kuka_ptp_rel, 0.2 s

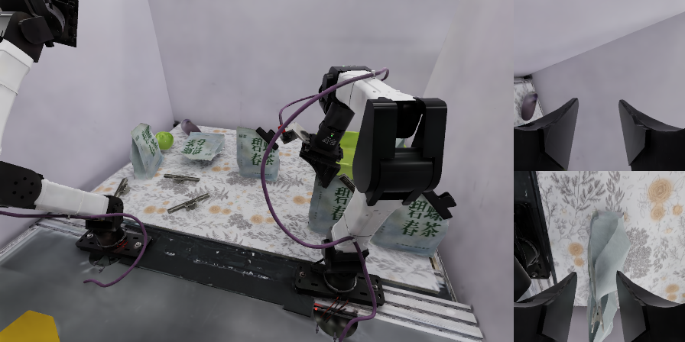R joints 12 75 73 -87 -17 -75, 185 -247 186, -4 28 -96, 100 -4 -6, 42. L joints 6 52 91 -35 -34 -65, 229 398 537, 76 65 7, 20 -33 92, 48. Camera -365 -186 576, 80 17 -57, 20 -98 -1

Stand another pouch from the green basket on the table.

R: PTP_REL {A1 -1.57, A2 -0.93, A3 4.04, A4 -2.05, A5 -0.28, A6 -1.21}
R: GRIP(41.6)
L: GRIP(48.0)
